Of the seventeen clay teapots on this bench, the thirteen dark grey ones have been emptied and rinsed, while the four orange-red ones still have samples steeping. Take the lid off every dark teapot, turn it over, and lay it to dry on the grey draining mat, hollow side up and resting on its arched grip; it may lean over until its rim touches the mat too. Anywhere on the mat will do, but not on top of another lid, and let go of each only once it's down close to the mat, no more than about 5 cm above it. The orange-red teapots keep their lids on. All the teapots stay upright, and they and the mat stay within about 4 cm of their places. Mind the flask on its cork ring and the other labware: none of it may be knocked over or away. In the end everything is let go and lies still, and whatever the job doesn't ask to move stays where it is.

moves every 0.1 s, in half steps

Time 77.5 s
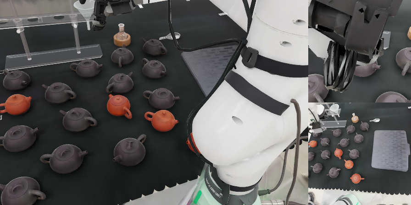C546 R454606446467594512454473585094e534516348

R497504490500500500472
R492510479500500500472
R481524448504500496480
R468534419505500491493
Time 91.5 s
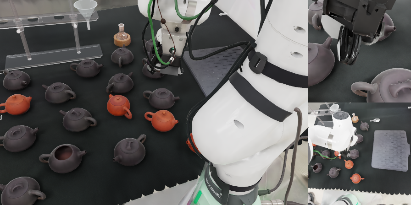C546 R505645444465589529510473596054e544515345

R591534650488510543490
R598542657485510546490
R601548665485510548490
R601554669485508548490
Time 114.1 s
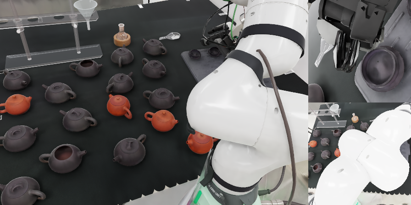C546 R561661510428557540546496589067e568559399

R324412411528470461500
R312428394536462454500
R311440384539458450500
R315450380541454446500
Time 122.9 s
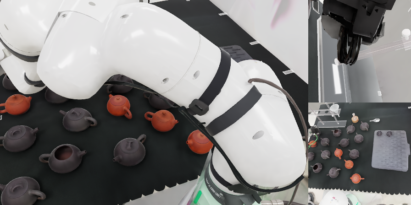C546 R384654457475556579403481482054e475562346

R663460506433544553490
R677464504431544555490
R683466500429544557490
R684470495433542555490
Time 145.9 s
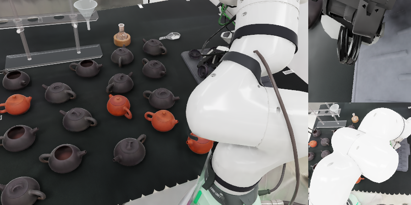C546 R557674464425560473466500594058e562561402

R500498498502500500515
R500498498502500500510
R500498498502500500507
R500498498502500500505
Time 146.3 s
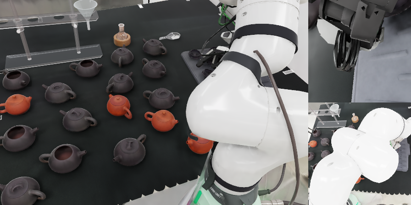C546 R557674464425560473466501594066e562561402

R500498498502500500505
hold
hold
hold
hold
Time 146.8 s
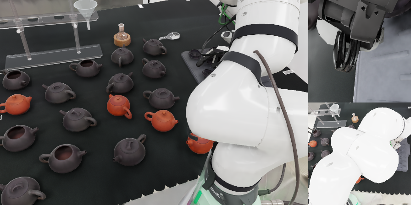C546 R557674464425560473466500594067e562560402

hold
hold
hold
hold
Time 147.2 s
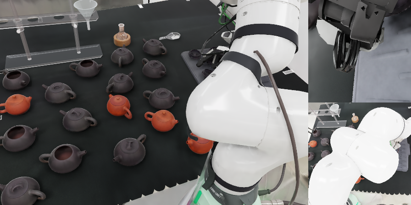C546 R557674464425561473467500594067e562560401

hold
R498488500
R498476500
R490446503
R484420506
R469396511509492493500
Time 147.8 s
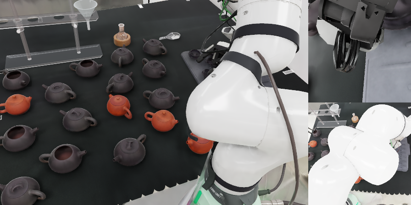C546 R556668466425561475466498594067e561556399

R455384517519488486500
R438390522535480472500
R428402523546472461500
R424424520556468454500
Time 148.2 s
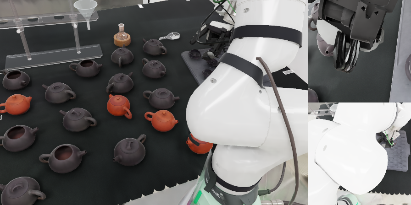C546 R549653472431570480459485590067e555544393

R423438518559466452500
R429456515561466452500
R437468516561468452500
R442478518561468452500
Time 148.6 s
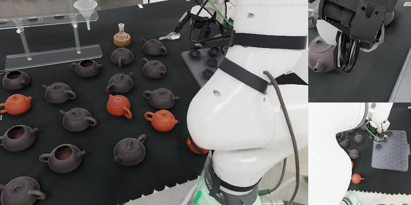C546 R534644478454589500437468570067e544529377

R444482520562468454500
R446486524560470456500
R448488525558470460500
R452492525553474465500
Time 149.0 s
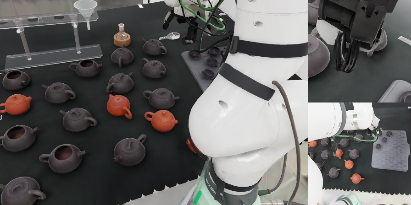C546 R525642482471593521421464549067e540524369

R458494526547476467500
R464496526541480472500
R469496527538482474500
R471496531536484476500
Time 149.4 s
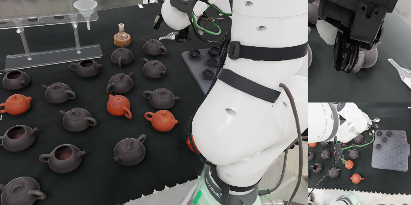C546 R517642484481589542410467529067e535523366

R473498533534484476500
R474504539534486476500
R474508543532486477500
R475510549534486475500
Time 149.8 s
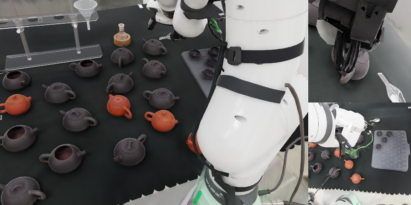C546 R512642484484584552406471518067e531523365

R474510557534486475500
R470508563538484474500
R466508566539484472500
R463510570543482470500
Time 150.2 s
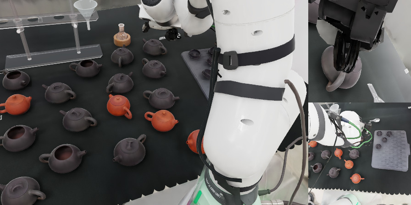C546 R506645486487576564402479506067e523526366

R459510574547480467500
R455512577547480469500
R451514577547480471500
R457510571538484476500
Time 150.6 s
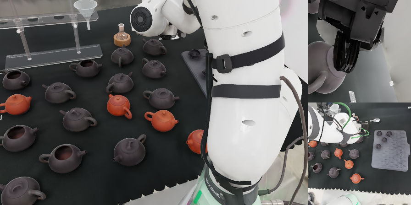C546 R501648490491564576401491495067e515530367

R462506564530488481500
R473496555523490488500
R483486550519492490500
R488482545516494494500
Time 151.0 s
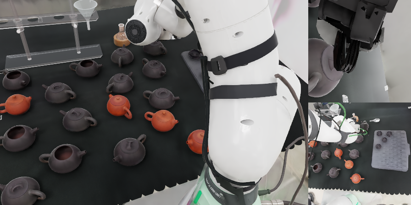C546 R498651493492560579400496492067e510533368

R490478543514494495500
R490480541514494495500
R490480541514494495500
R491486535512496497500
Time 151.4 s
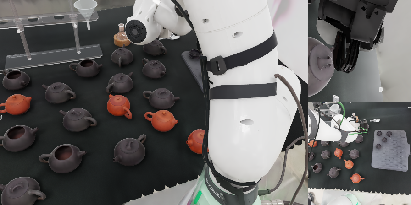C546 R498649495491557581400498490067e510534369

R494494525508498497500
R497500514
R501502506
hold
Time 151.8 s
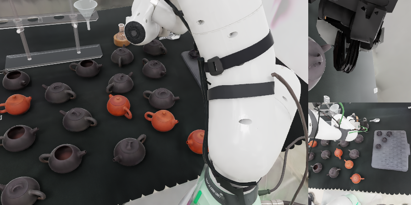C546 R497649498491555583401499489067e508536370

R502498496
R502496496
R502496496
R501496494
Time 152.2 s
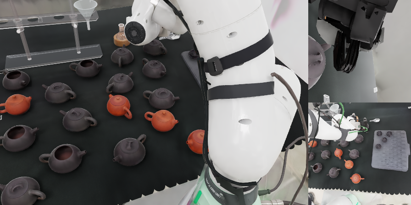C546 R497649499491555583401500490067e508536370

R499496494
R499498494
R499498494
R501498494
R501498494
R503498494
R508504499
R513510507500498502500
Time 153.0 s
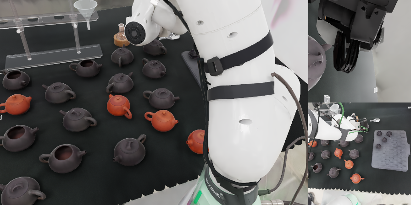C546 R497649498491555583401500489067e508536370

R525528526502496502500
R538548542504494502500
R546574562506492501500
R544596578510490501500
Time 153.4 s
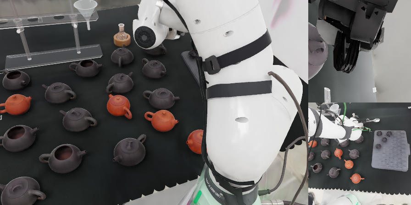C546 R503652501487553584401499486067e508539374

R528604580508492499500
R513606573506494499500
R498594559
R491578549
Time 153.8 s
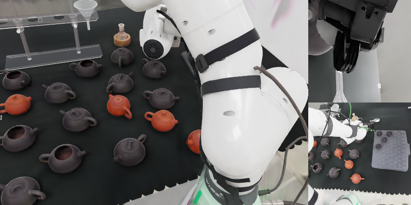C546 R506664508485550585401500483067e506549382

R492558537
R495544531
R498530524
R500524520
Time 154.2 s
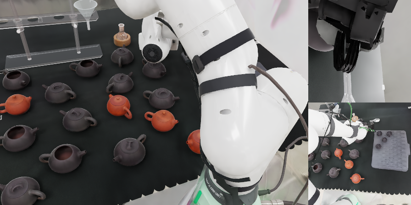C546 R505668511485550585402500482067e505553385

R502520516
R501520514
R501522514
R501522514
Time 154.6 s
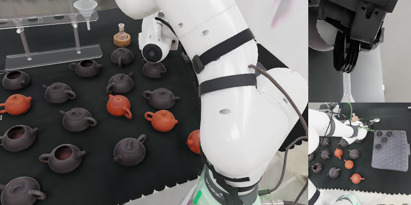C546 R505669511484550585402499482067e505553386

R503520514
R503516510
R501510506
R498502502
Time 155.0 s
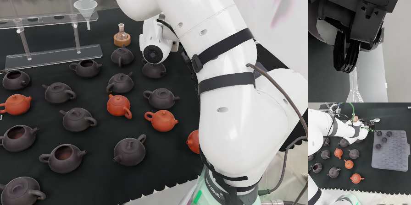C546 R506671513484550585402499483067e506556388

R496498498
R498494498
R500496496
R500496496
R500496496
R500496496
R500496496
R500496496
R500496496
R500496496
R500496496
R500496496
R500496496
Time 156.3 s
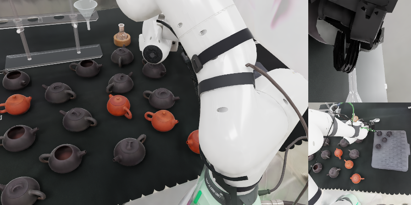C546 R505671513484550585402499482067e506556388

R500498496
R502498496
R502500496
hold
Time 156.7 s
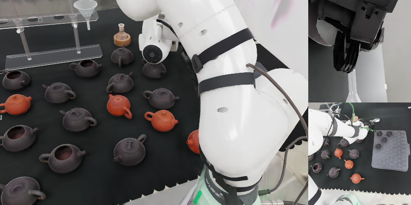C546 R505671513484550585402499482067e506555387

hold
hold
hold
hold
R502500502500500500465
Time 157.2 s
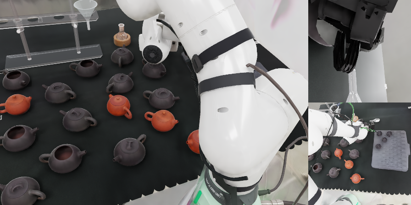C546 R505671513484550585402499482065e506555387

R502500502500500500465
R502500502500500500474
R500500500500500500483
R500500500500500500483
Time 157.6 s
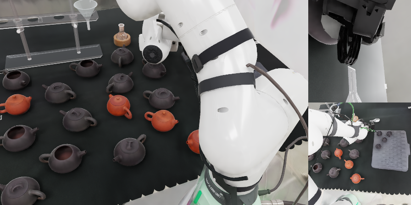C546 R505671513484550585402499482054e506555387

R500500500500500500483
R500492500
R500484500
R500466500
R500450500
R504436498498502500490
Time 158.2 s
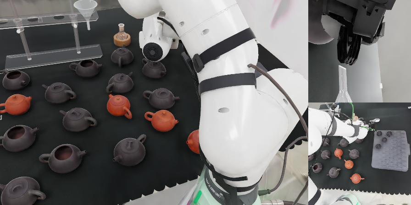C546 R505667514484548586402499483054e507553386

R508426495496504504490
R515430492490512517490
R523438492487520527490
R535446492480532544490
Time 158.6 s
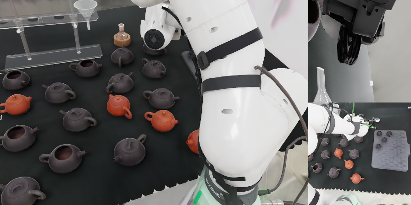C546 R507656513485549586401491488054e511546384

R548454497478540559490
R559462502475546569490
R565464506475550575490
R561470510477550575490
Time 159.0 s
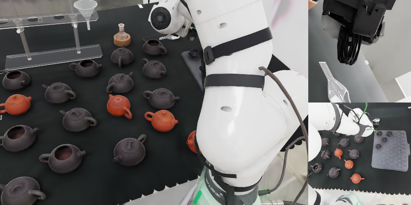C546 R517651512488555583409460513054e519542384

R554474513479546570490
R545480512482538562490
R541484512484534556490
R539488508487530550490
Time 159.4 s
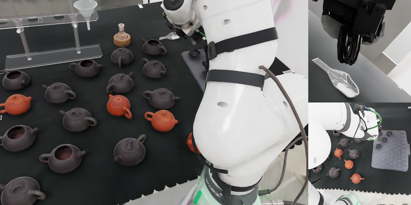C546 R525649514488559580430438536054e527540386

R539488506486528546490
R539488504487526548490
R538486502487526548490
R546482501487528552490
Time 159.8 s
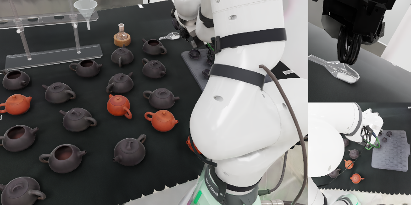C546 R532649514487562577452428550054e536539387

R553478503489530551490
R561480504487532554490
R567482505487534554490
R571486507486538556490
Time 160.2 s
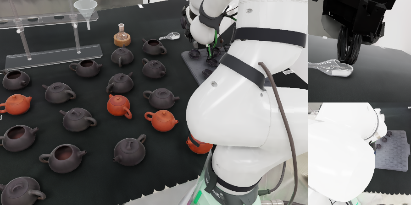C546 R541648514484564575481423561054e553537386

R577488508484540558490
R585492509482542564490
R592494515483544568490
R603502520483548574490
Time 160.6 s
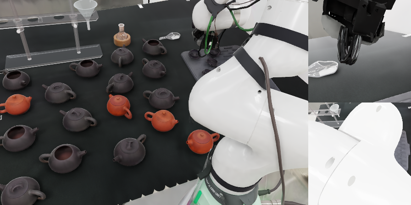C546 R551648513481567572511429569054e568537383

R613508527484552580490
R622514534482556584490
R629516543483558588490
R634520549485560588490
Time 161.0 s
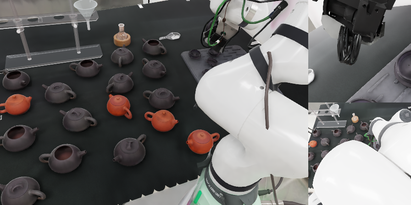C546 R569652511476569568557453567054e587544379

R636522551487560588490
R628530549490556581490
R621536548492552577490
R605544548494542563490
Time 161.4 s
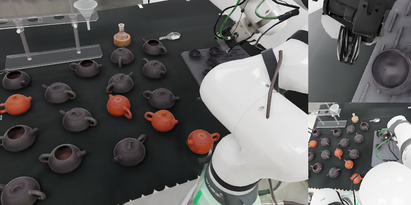C546 R586660513470567568583483553054e601555377

R593550545497536551490
R571548543502526536490
R556548539505520526490
R542538534506516518490
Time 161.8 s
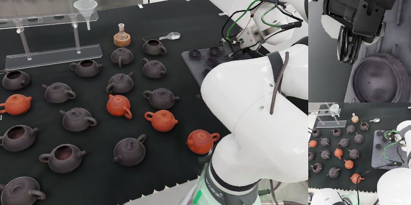C546 R593670514467564569589496546054e606567378

R535532531505512514490
R531518529507510509490
R529510529507508507490
R529500529507508507490
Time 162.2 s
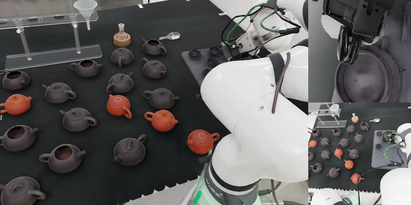C546 R594675515466564569590499544054e607571379

R529492527507508507490
R529490527509508507490
R529488525507508507490
R528490523507508507490
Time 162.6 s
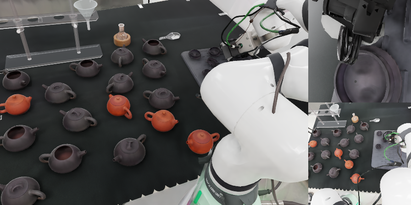C546 R594675515467564569590499544054e607572379

R528490523507508507490
R524492522507506505490
R516494517507504505490
R507496509
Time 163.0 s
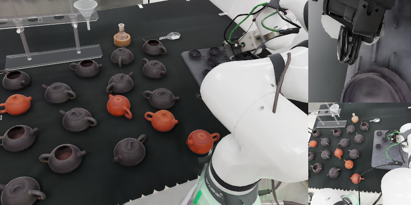C546 R598674518468561572591499542054e608573380

R498496504
R494496501
R496494498
R498494496
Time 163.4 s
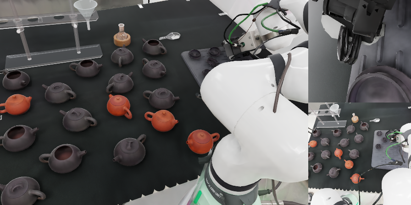C546 R597674519467560573591500541054e608574380

R502496496
R501498494
R503498494
R503498494
R501498494
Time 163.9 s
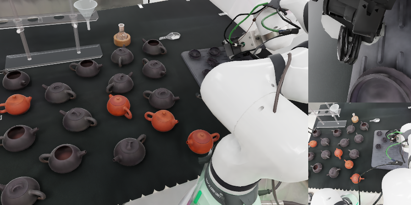C546 R597674519467560573591500541054e608574380

R499498494
R498498496
R496500496
R496500496
R498500496
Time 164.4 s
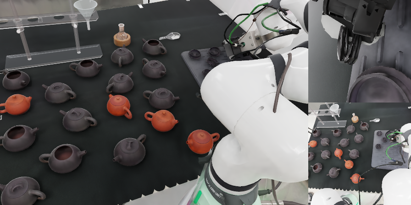C546 R597674518467560573591500541054e608574380

hold
hold
hold
hold
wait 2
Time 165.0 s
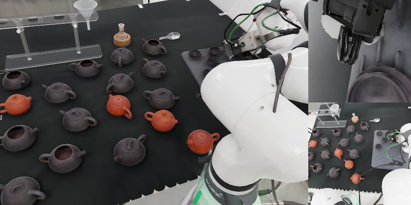C546 R597674518467560573591500542054e608574379

hold
hold
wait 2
R502502500500500500522
R502500500500500500522
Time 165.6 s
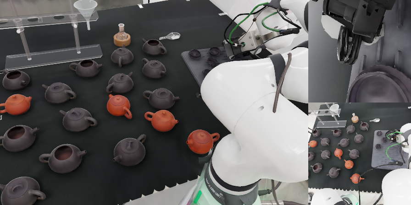C546 R597674518467560573591500542057e608574379

R502500500500500500516
R502500500500500500510
R500500500500500500507
R500500500500500500505
